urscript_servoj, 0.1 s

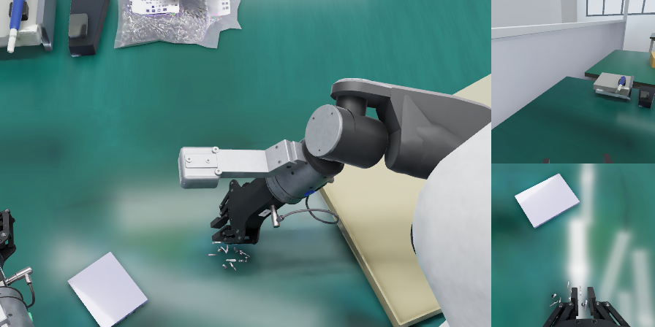R joints 17 34 -39 -108 13 60 26, 406 -47 41, 34 44 -83, 82 -57 3, 12. L joints 0 12 4 -101 -11 25 -3, 568 218 143, 95 -14 -29, -15 -99 -1, 70. Camera 63 205 862, 41 -36 -84, -66 -76 0
servoj([0.2959, 0.5877, -0.6840, -1.8828, 0.2318, 1.0543, 0.4538]) # right
rq_move(212) # right
servoj([0.0074, 0.2145, 0.0730, -1.7618, -0.1879, 0.4415, -0.0552]) # left
rq_move(0) # left

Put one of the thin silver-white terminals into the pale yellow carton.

servoj([0.2106, 0.4621, -0.6517, -1.8576, 0.2150, 1.0825, 0.3375]) # right
rq_move(222) # right
